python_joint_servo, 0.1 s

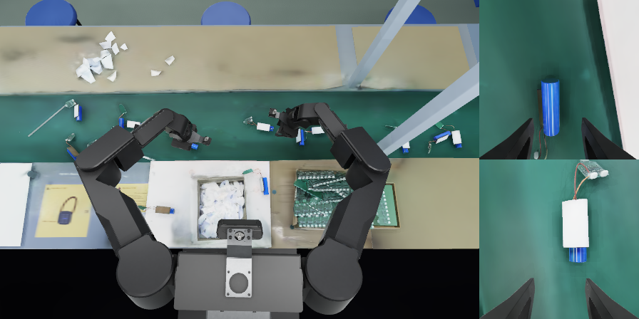R joints -65 29 83 -51 -56 54 37, 531 -144 47, 3 46 -89, 98 -18 -6, 45. L joints 67 -36 -87 71 41 -64 -50, 460 212 51, 0 -5 -100, -97 26 -1, 43. Camera 53 -1 1164, 30 1 -95, 3 -100 0
right.servo_j([-1.129, 0.505, 1.441, -0.891, -0.985, 0.940, 0.648])
right.gripper.move(0.045)
left.servo_j([1.176, -0.623, -1.510, 1.242, 0.714, -1.108, -0.870])
left.gripper.move(0.043)

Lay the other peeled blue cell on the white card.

right.servo_j([-1.161, 0.478, 1.434, -0.822, -0.878, 0.977, 0.564])
right.gripper.move(0.046)
left.servo_j([1.197, -0.584, -1.523, 1.150, 0.663, -1.162, -0.842])
left.gripper.move(0.044)
